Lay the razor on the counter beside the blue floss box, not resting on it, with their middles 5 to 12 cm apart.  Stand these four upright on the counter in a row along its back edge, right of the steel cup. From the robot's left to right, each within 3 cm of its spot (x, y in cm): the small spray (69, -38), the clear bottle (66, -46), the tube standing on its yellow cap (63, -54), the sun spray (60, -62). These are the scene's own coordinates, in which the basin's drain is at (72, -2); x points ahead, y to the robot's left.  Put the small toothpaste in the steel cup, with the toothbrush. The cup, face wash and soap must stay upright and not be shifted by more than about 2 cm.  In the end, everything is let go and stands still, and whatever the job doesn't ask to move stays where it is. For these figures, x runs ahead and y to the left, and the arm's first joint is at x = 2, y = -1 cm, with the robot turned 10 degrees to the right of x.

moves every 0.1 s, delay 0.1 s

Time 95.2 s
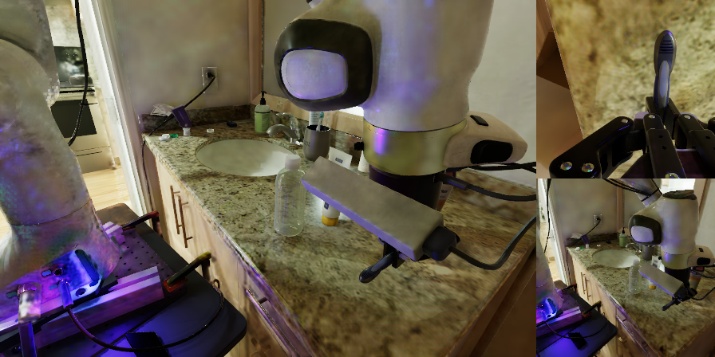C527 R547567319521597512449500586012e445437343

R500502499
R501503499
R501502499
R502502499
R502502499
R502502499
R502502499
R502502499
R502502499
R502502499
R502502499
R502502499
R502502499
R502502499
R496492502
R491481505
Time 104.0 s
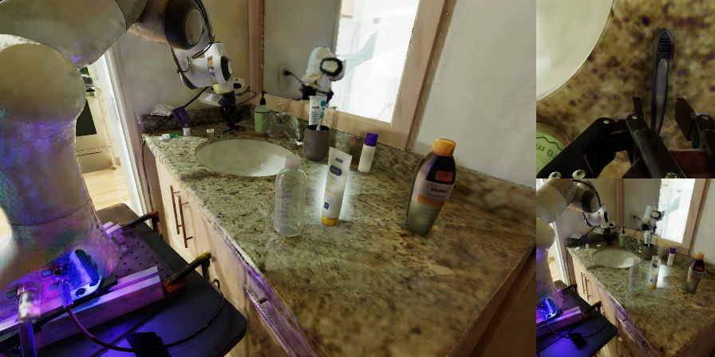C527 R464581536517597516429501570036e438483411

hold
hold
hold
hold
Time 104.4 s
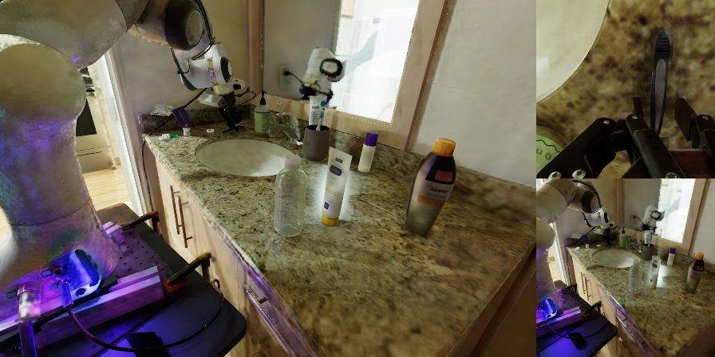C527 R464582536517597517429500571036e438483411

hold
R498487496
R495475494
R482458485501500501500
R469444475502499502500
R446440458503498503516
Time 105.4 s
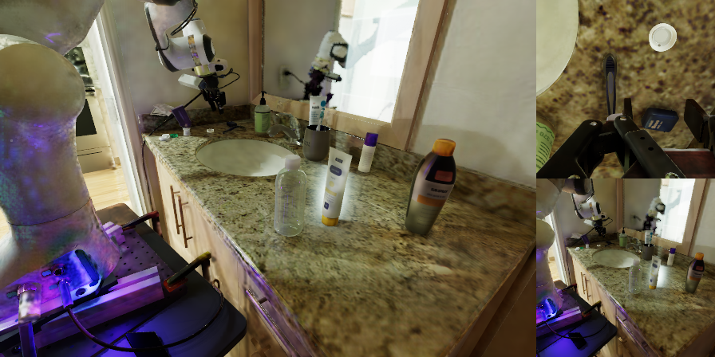C527 R440558529513595528427490568052e431459398

R428457420504497505500
R440463428503498504500
R450468436503499504500
R464476448502500503500
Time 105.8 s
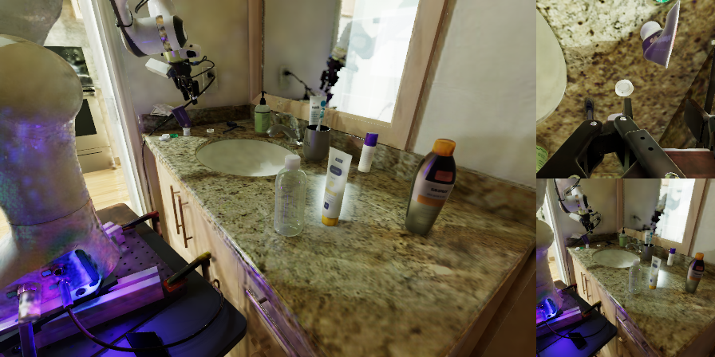C527 R419546513507594533425483564052e424443383

R474482458502500502500
R486490469
R494495478
R499498483
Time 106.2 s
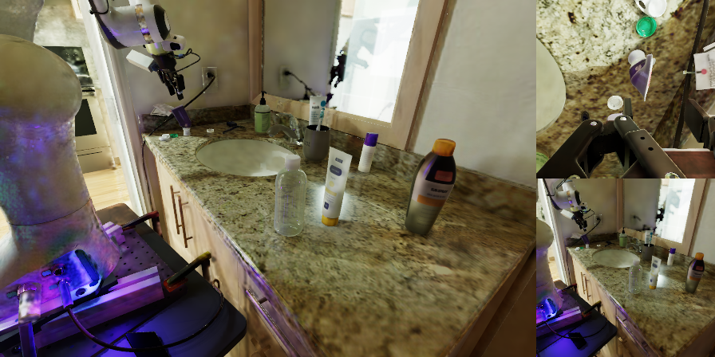C527 R412542506506593535425481563052e419438375

R501498487
R501498488
R500497488
R499497489
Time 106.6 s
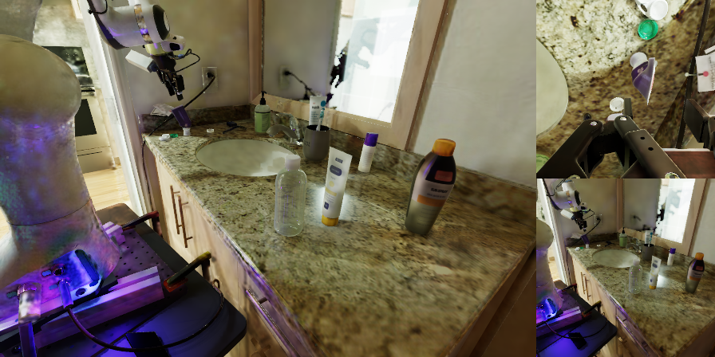C527 R412542505505593535426480564052e419437374

R500496491
R500497494
R500498497
hold
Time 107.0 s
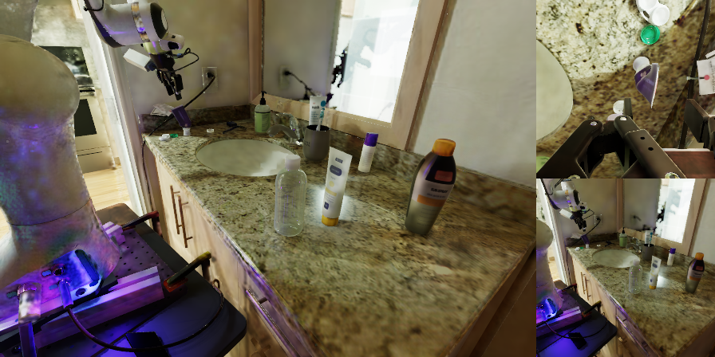C527 R412541502506594535426481564052e418436372

R500501502
R500501503
R500501503
R500501503
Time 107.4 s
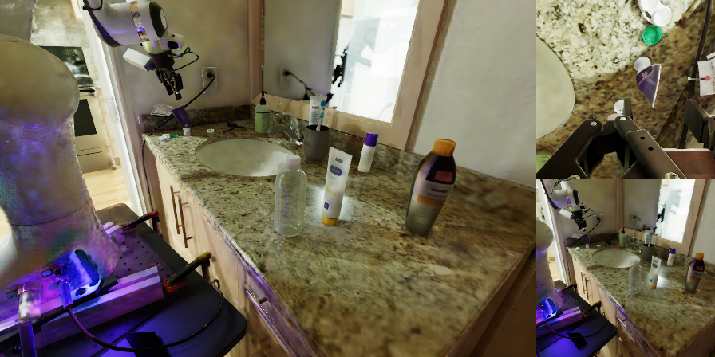C527 R412541502506593535425481564052e418436372

R500501503
R499501503
R499501503
R499501503
R499501503
R499501503
R499501503
R499501503
R499501503
R499501503
R498509505500503501500
R496517507500506501500
R495527510500508500500
R496533513500509499500
R498534514500507499500
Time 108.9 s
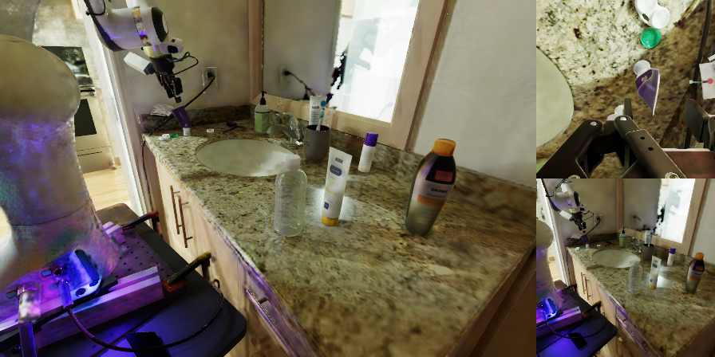C527 R411547504506594534429480568052e419438375

R501531514500505499500
R503523512501503499500
R504516510501502498500
R504509507501502498500
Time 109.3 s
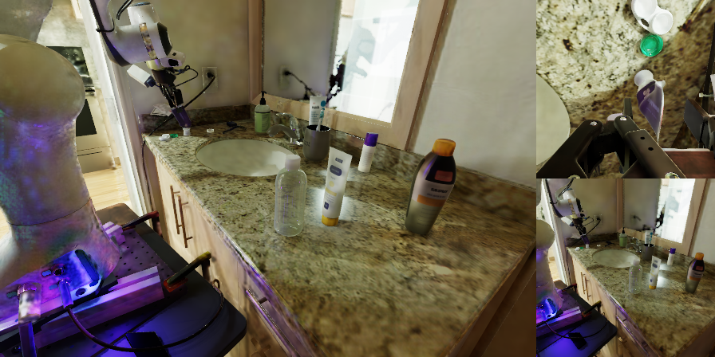C527 R411556507506594533431480570052e421442382

R503504505501502498500
R502501504501502497500
R502499503501502497500
R502499502501501497500
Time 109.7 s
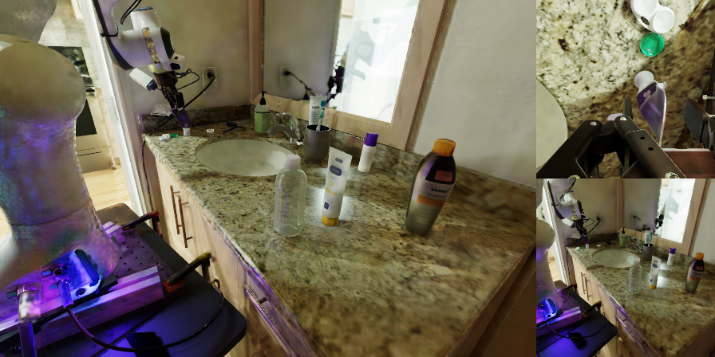C527 R411557508506594533432480570052e422443383

R502499501
R503500500
R503500500
R502500500501501498460
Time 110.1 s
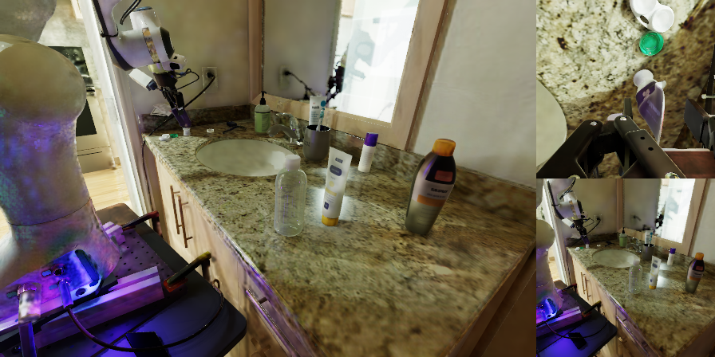C527 R411557508507594534432480570052e422443383

R501499500500501499460
R501499500500501500460
R501499500500501500467
R501499500500500500484
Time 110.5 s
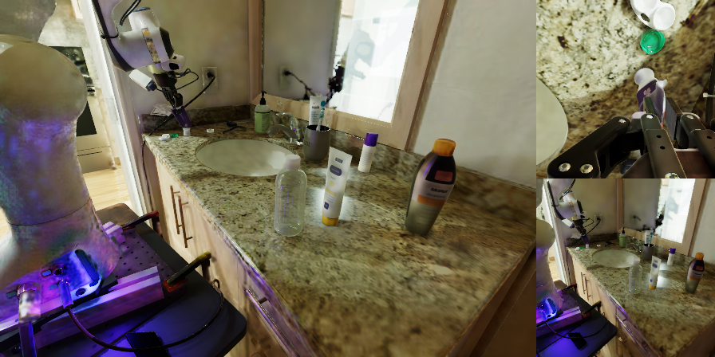C527 R411557508508594534432480571009e421443384

R501499499500500500491
R500500498500500500495
R500500498500500500495
hold
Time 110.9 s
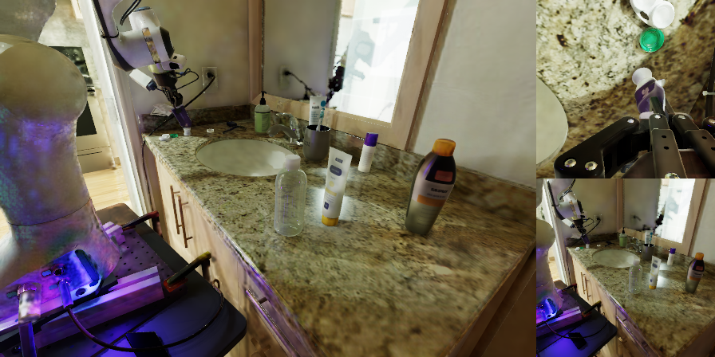C527 R411557508508594534432480571004e421443383

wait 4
R500489498
R500477498
R500469498
R500462497
R500469496
R501478495
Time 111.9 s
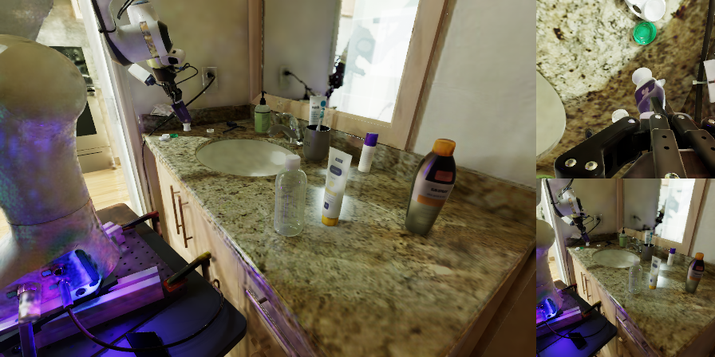C527 R411550509509593536433479571004e420441381

R501488494
R501494495
R500496495
R500496495
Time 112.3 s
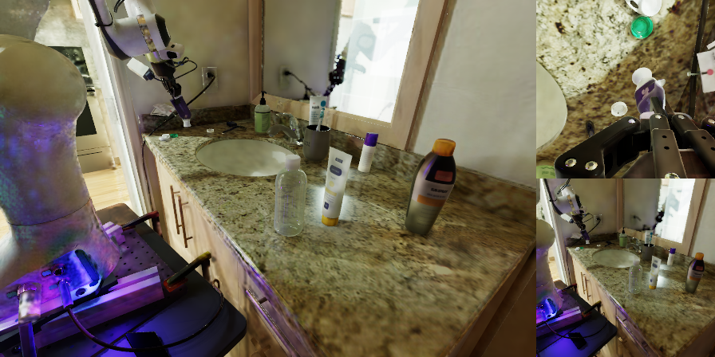C527 R411548509509593536433480571003e420440380

R500495496
R500495497
R500495498
R500497499
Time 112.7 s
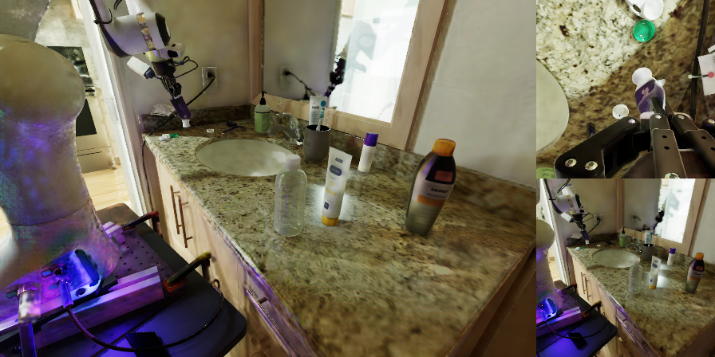C527 R411547508508594534432480571003e420440379

hold
hold
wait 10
R511498495499498500497
R523495491498497500497
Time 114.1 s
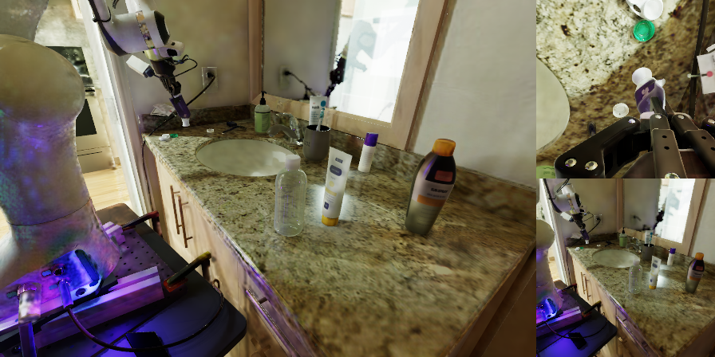C527 R412547508508594534432480571003e420439378

R543488483497494500497
R558481475496492500497
R572475466495490500497
R579471460494488499497
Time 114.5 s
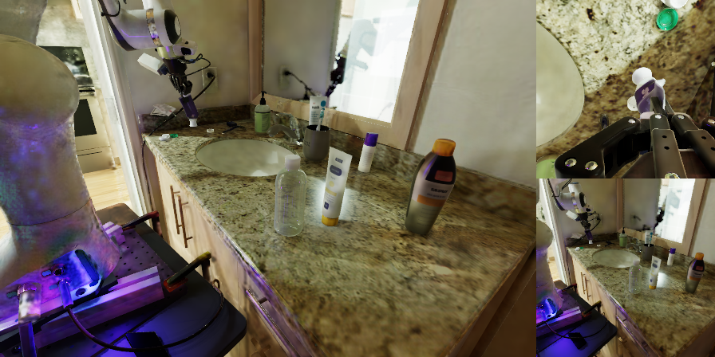C527 R427544503503595530427481566003e422438374

R582469457494488499497
R581469457494487498497
R580471458494487498497
R580472461494487499497
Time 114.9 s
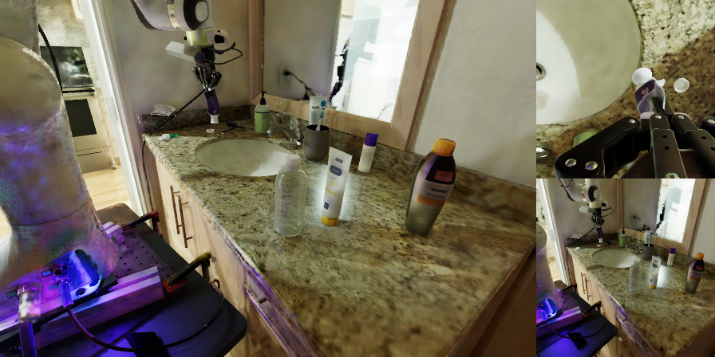C527 R453537491500597524419486557003e424435367

R582473464494487499497
R584473467494486500497
R586476469494486500497
R587479470494486500497
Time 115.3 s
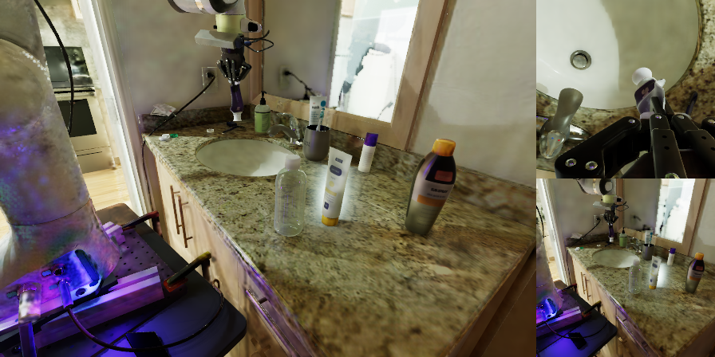C527 R479530477499599517412491546003e427434363

R588484473494486500497
R590489475493486500497
R594493476493486499497
R598495476492486498497
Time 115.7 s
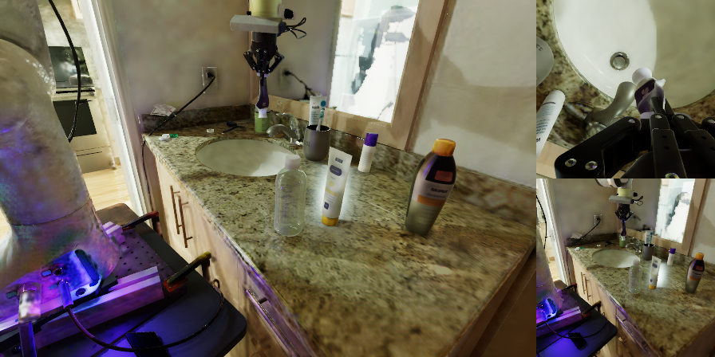C527 R503524465497599511406494534003e434436362

R596497477493486497497
R593497478493487497497
R582498482493489497497
R572498485494491497497
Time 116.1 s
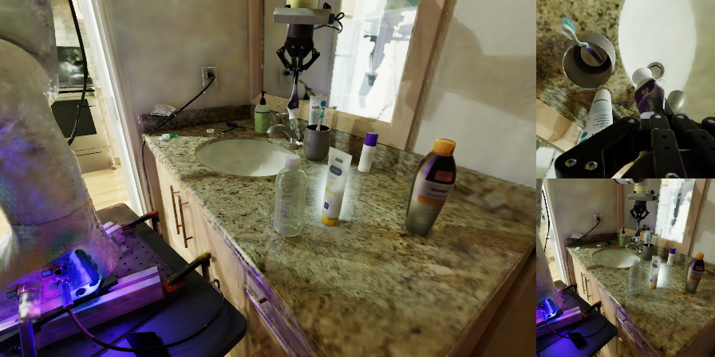C527 R528522455498600505402497521003e445442365

R557499491495493498497
R547499494496494498497
R533500498496496498497
R523501500497498498497
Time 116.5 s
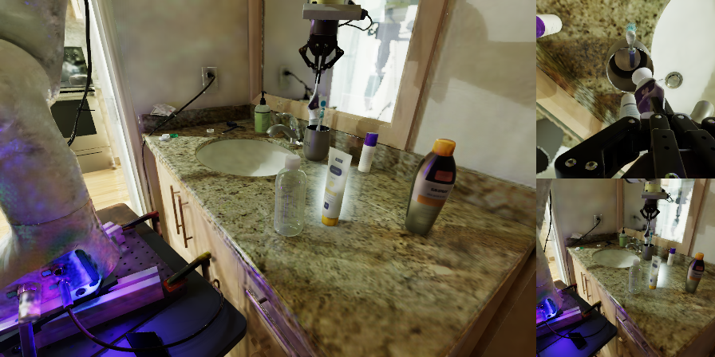C527 R540521452498600502401498514003e453447367

R516502501497500498497
R513503501497500498497
R512503501497500497497
R512503501497500497497
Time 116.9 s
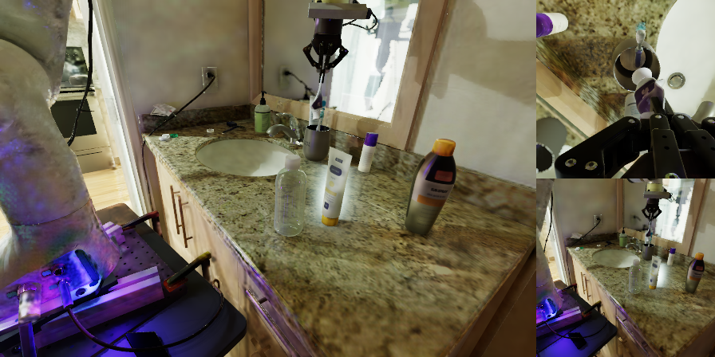C527 R541520451498600502401498513003e455448368

R510503502
R507503503
R504502503
R502500502
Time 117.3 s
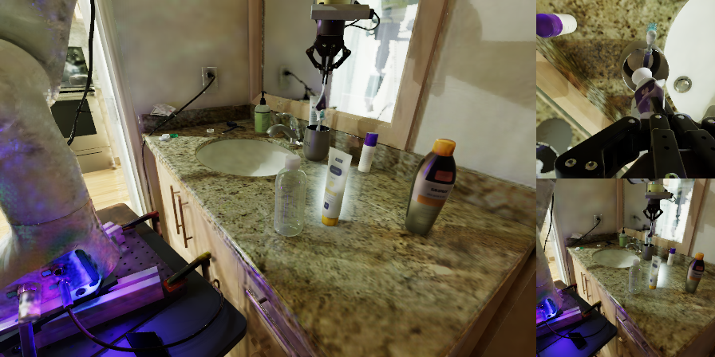C527 R544522452500600500401500512004e456450369

hold
R499498499
R498498498
R498499498
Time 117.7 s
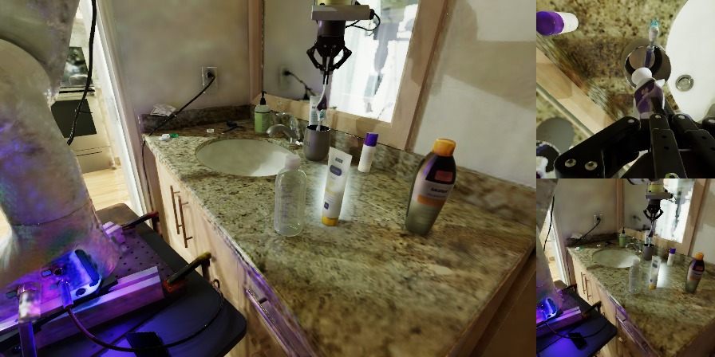C527 R544521453500600500401500514004e457450370

R498499498
R498499498
R498499498
R498499498
R498499498
R498499497
R498499497
R498499498
R498500498
R498500498
R498501498
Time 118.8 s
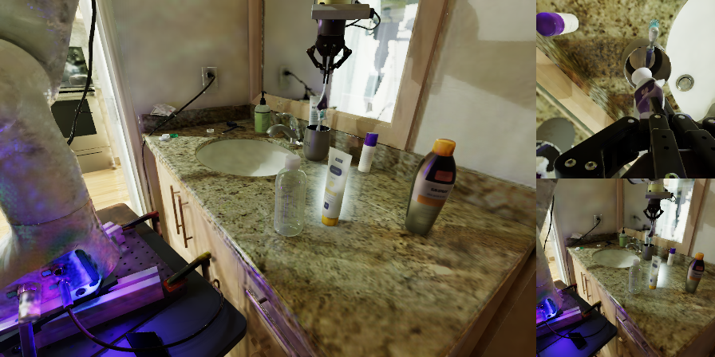C527 R544521452501600500401501514004e456450370

R498501499
hold
hold
hold
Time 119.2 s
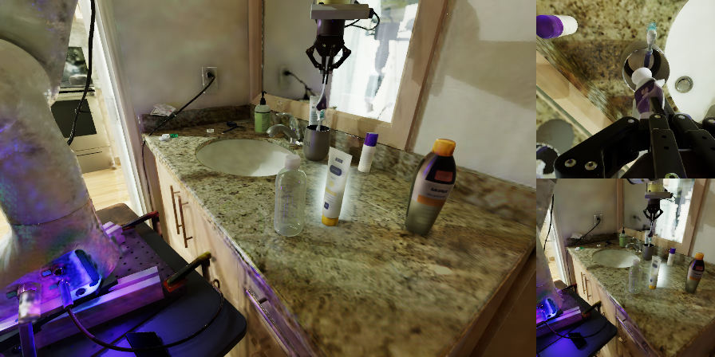C527 R543521452500600499401500514004e456450370

hold
hold
R502513501
R502526501
R502540501
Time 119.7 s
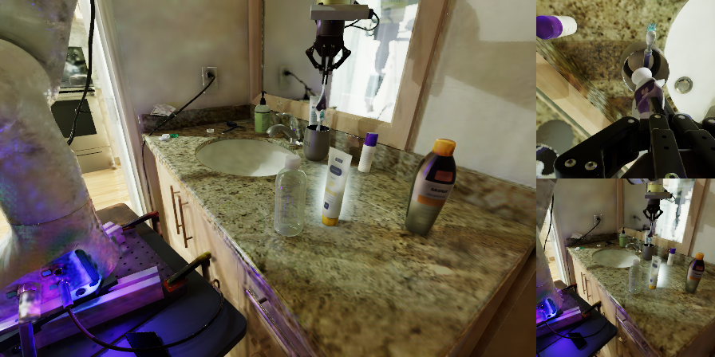C527 R543523452500600499401500514004e456450370

R502550501
R502555501
R503556502
R504550503
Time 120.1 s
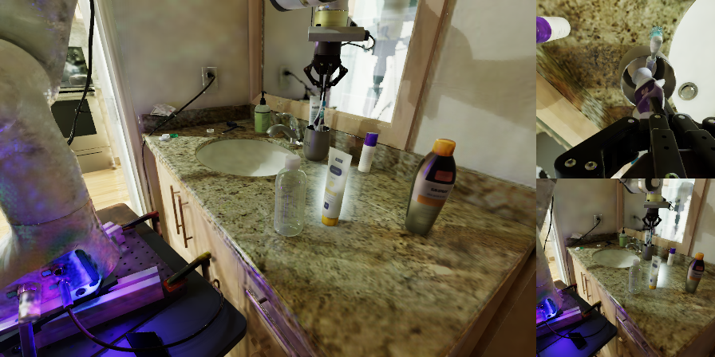C527 R542537451500600499401500513004e456450370

R505544504
R506534505
R507526506
R507516506
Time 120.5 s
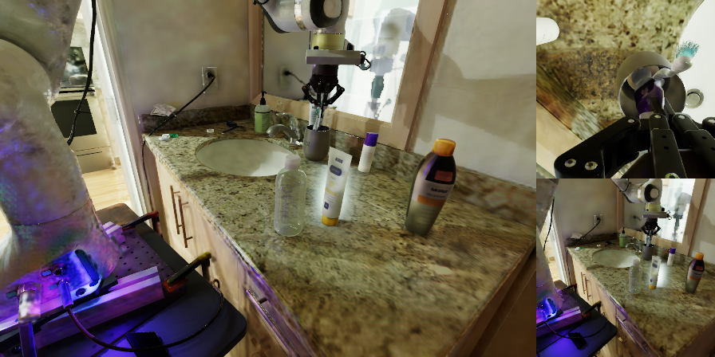C527 R542548450500600499401500514004e458451370

R507510506
R507507505501500500532
R507506505501500500532
R507506505501500500531
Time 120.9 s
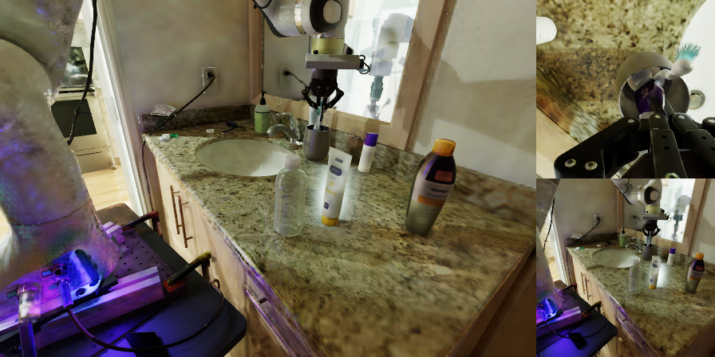C527 R542549450500600499401500514017e458452370

R507506505501500500518
R506505505501500500505
R505502505
R504499505
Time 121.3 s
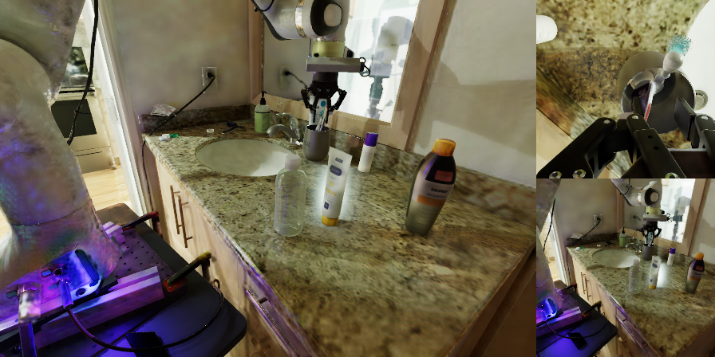C527 R543551451500600500401500514036e459453371

R502498504
R500498502
R498498500
R497499499
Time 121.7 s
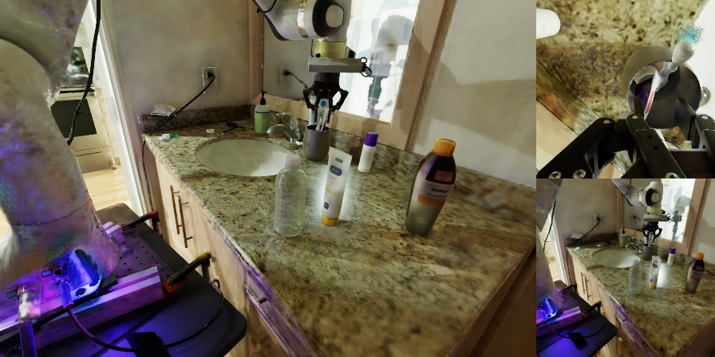C527 R544550452500600501401500514036e460454371

R497499498
R497488498
R498476497
R493461484500504500500
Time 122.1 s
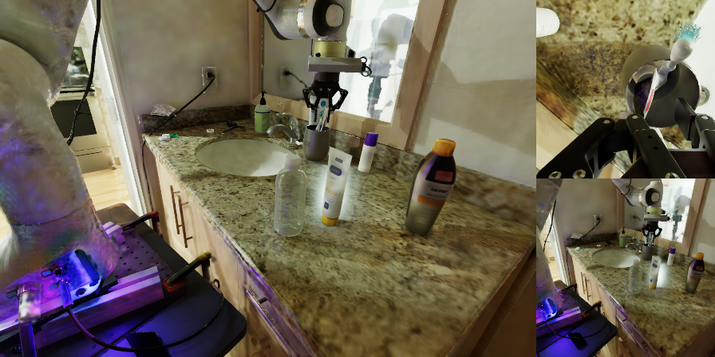C527 R544549452500600501401500513036e459453370

R488450470501508499500
R477451444503515499540
R466455422505520499540
R455467405506524499540
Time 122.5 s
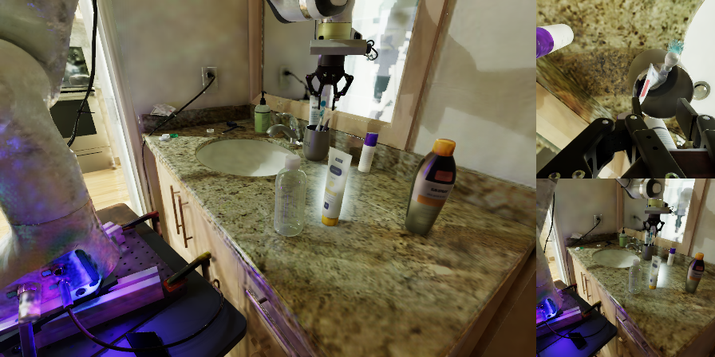C527 R545536444501600502403501524052e453447365

R450476396507526498536
R447487393508527496523
R447495393508528495509
R447501394508529494500
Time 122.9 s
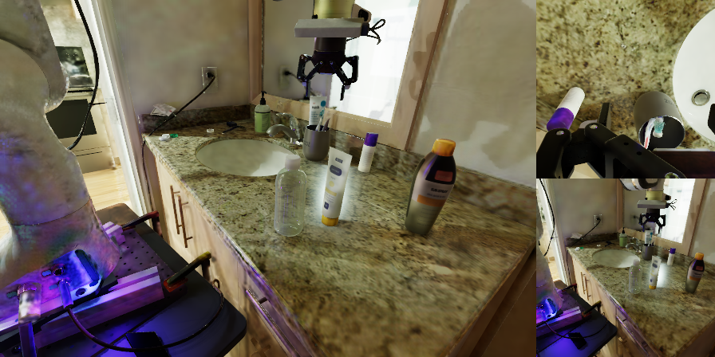C527 R536530416504600507412500547088e434434352

R448505396508529494500
R449507398509529493500
R451508401509528493500
R453507407509527492500
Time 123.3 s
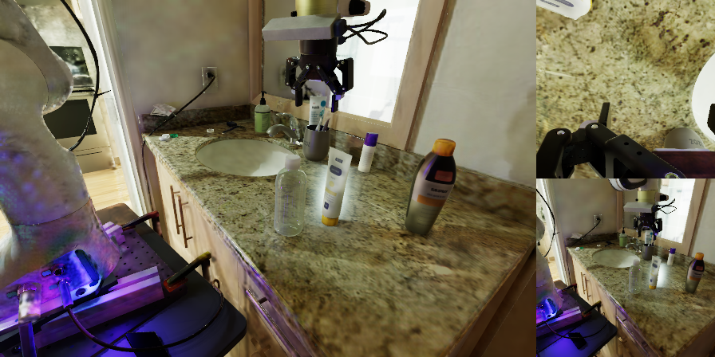C527 R526532387510599509428501569088e413430343

R455506414508526492500
R460504428508523492500
R464503440507520492500
R470502456507515493500
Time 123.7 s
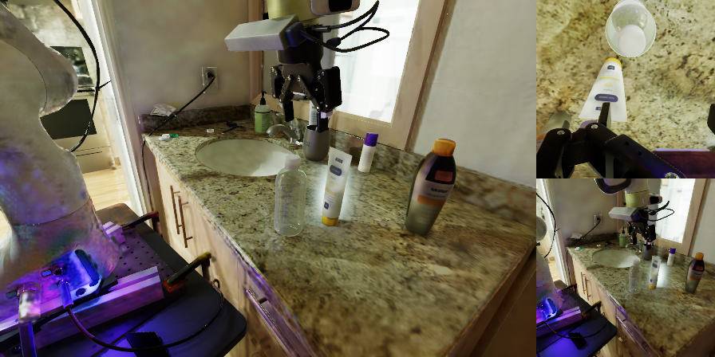C527 R517534362517598509445502584088e396430339

R475501467506512494500
R482501481505508495500
R487500491505505496500
R490500497504503496500
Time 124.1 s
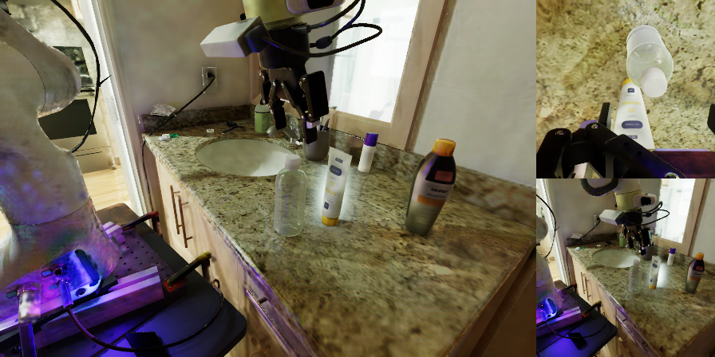C527 R513535354520598508452502588088e388432338

R492500499504503496500
R492499499504502496500
R492499499504502497500
R491499500504502497500
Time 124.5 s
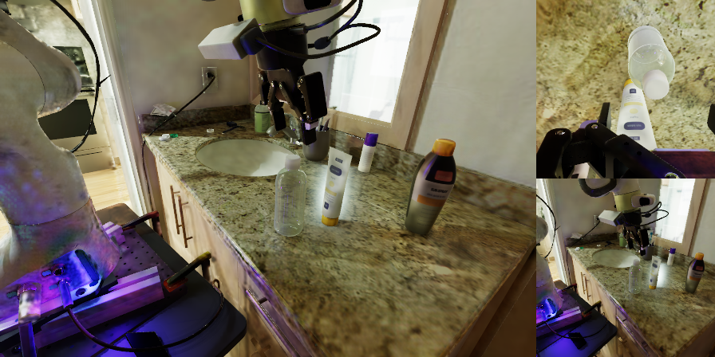C527 R512535354521597509454502589088e386433337

R493498501503501498500
R495497503
R498498504
R501499504
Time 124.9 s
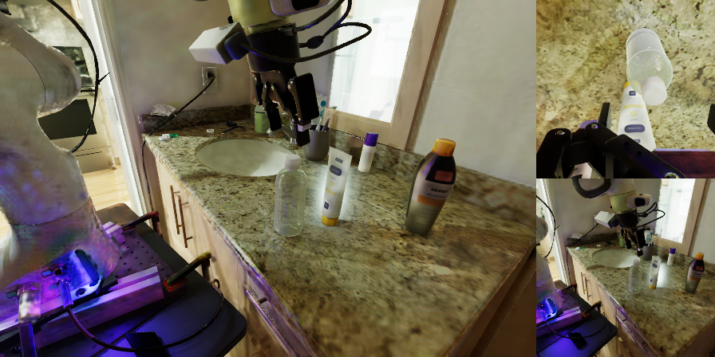C527 R510535353524597511456501590088e383434337

R502500502
R503501500
R503501500
R503501500
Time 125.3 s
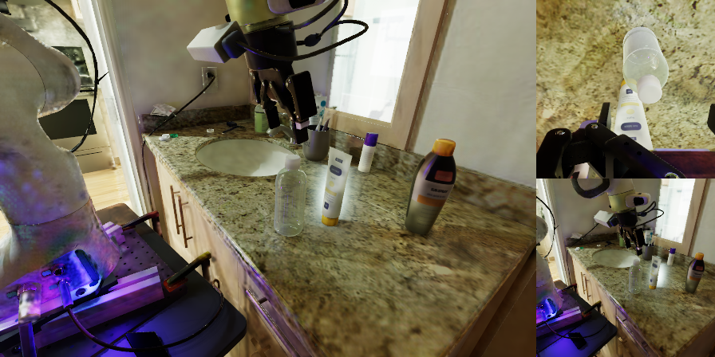C527 R510534354524596511455501589088e382434336

R503501500
R503501500
R503501500
R503501500
R503501500
R503501500
R503501500
R502501500
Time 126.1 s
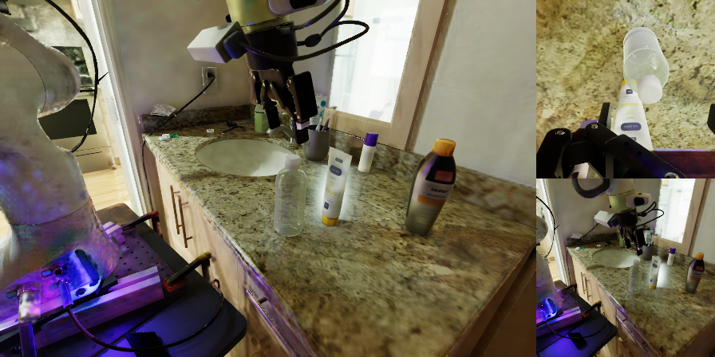C527 R510535354523597511455501589088e383434336

hold
hold
hold
hold
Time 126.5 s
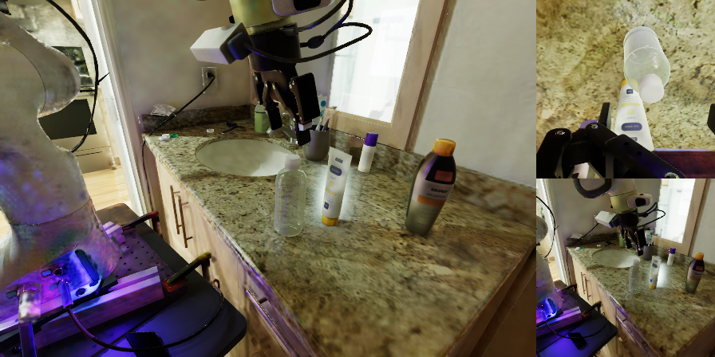C527 R511535354523597511455500589088e384433337

hold
R498512499
R497526498
R499542499
R500555499
R501557501
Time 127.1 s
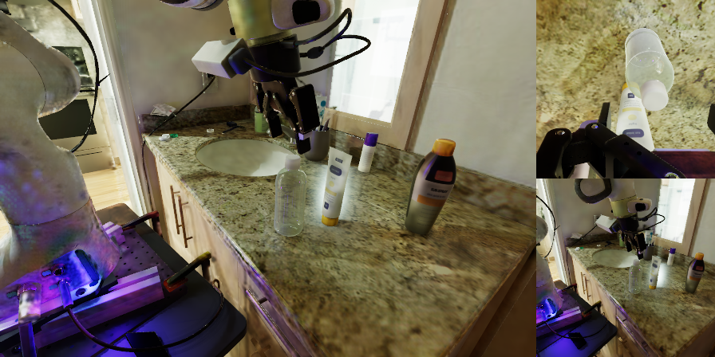C527 R511542354523597511455501589088e389432337

R503554503
R504542504
R504532504
R502520503
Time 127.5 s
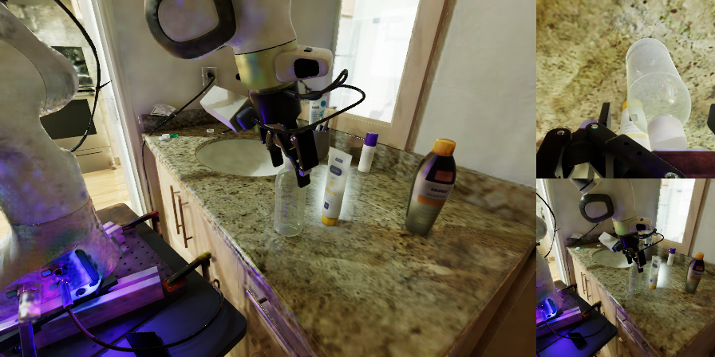C527 R513556354522597511455500589088e400430337

R501512502
R500505502
R500501502
R500500502
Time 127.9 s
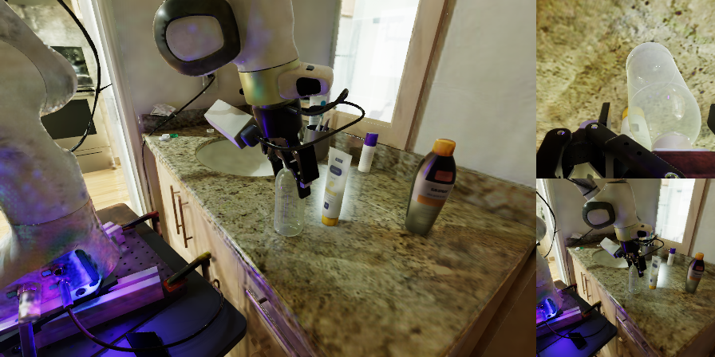C527 R513559354522597511455500589088e405429338

R499500502
R499500502
R498501501
R498501500500500499460
